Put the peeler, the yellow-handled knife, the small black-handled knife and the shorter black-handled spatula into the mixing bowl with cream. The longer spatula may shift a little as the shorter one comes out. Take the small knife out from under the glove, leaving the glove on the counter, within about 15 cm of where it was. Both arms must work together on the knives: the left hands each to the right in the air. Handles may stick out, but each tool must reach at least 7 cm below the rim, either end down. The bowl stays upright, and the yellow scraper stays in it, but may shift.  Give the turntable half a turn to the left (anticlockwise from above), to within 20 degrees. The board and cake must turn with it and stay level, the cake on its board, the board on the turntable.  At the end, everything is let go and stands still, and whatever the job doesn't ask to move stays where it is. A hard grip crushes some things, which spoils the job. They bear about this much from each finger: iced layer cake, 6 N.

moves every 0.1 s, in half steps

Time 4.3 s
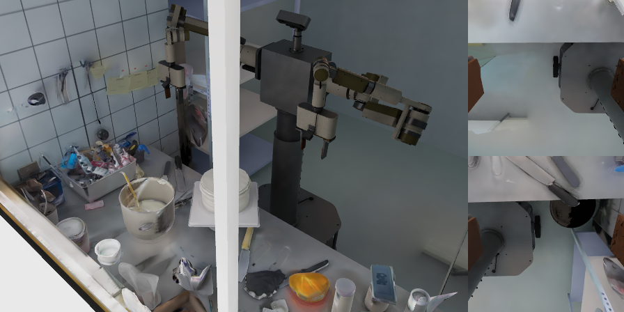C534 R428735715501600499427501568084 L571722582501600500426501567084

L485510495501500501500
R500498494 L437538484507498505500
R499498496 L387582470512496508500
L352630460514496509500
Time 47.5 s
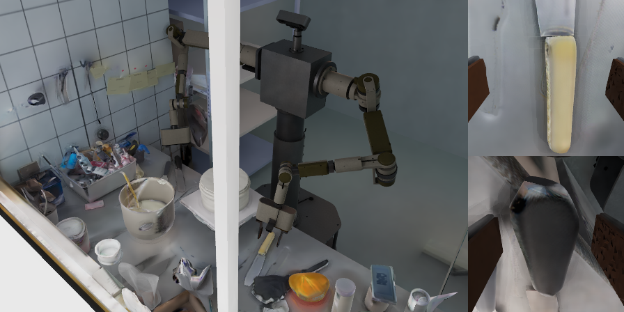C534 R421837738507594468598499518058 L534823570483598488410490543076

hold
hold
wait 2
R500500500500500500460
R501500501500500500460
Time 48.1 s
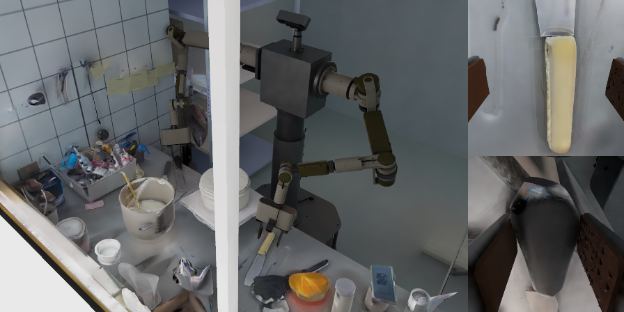C534 R421837738507594468598499518038 L534823570483598488410490543076

R500500500500500500462
R500500500500500500462
R500500500500500500462
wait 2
R502490493
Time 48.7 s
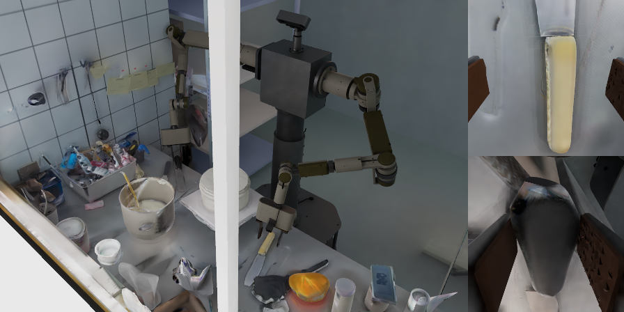C534 R422837737507594468598499518038 L534823570483598488410490543076

R502480487
R502476485
R502476485
R501476486
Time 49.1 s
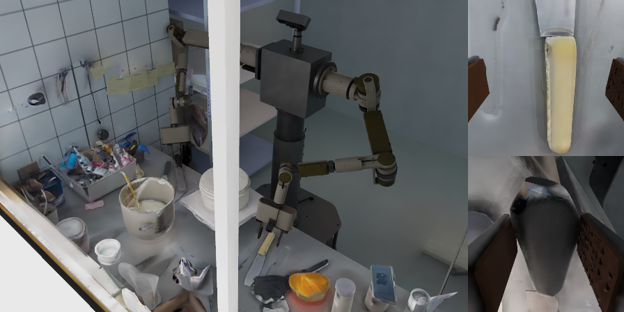C534 R422833734507594468598499519038 L534823570483598488410490543076

R501478483
R502478482
R502478482
R501480480
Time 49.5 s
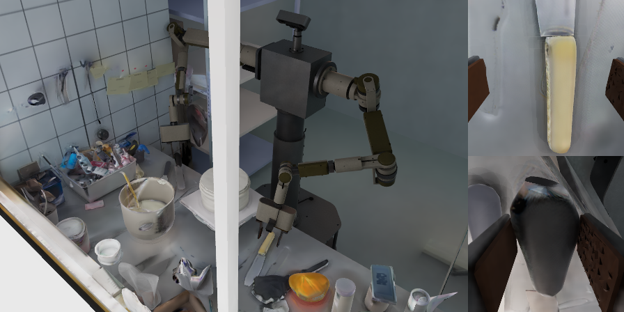C534 R422828731506595468598500518038 L534823570483598488410490543076

R501480480
R502488487
R502496496
hold
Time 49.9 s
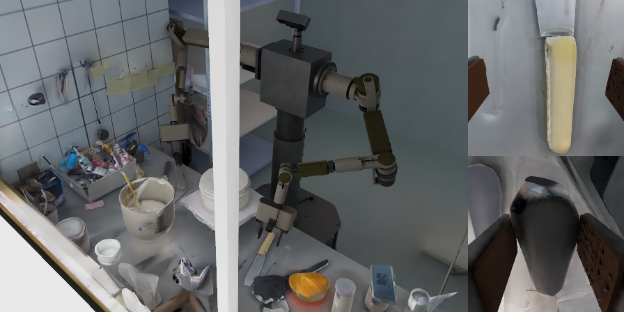C534 R423826729506594468598500519038 L534823570483598488410490543076

hold
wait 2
R494490484497498500490
R482460441493496504490
R471418389490492509490
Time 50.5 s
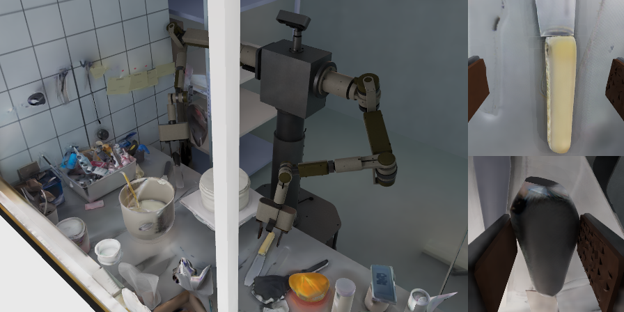C534 R421820721505594465598502521039 L534823570483598488410490543076

R464380355487486512490
R465346338485484516490
R472332348485484519490
R483334370488484519490
